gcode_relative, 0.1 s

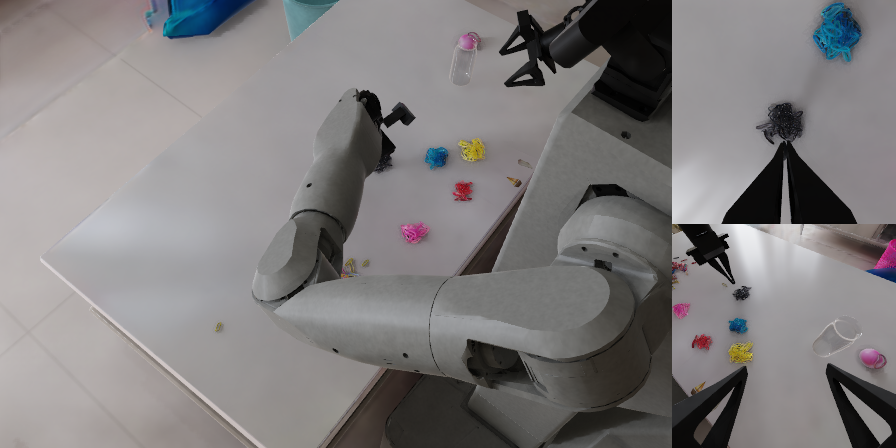R 418 -476 146, 57 48 -67, 64 -77 0, 89. L 533 -162 45, 2 -29 -96, -96 26 -10, 4. Camera 21 564 1209, 34 -40 -85, -76 -65 0

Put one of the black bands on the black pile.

T1 G91 G1 X0.0 Y0.0 Z0.0 A0.0 B0.0 C0.0 S89.8
T2 G91 G1 X-0.7 Y-0.7 Z-3.8 A-0.1 B0.1 C-0.1 S0.7
